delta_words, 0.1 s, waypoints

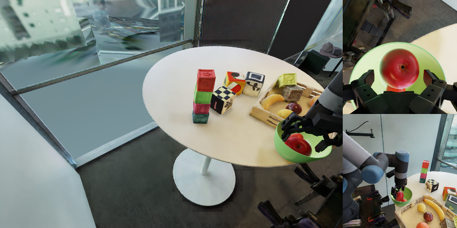R 403 435 293, -3 100 -6, -91 0 41, 85. Camera 507, 0 72 70, 100 0 0

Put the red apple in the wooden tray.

R down 18 near 2 tipnear 1 close 40
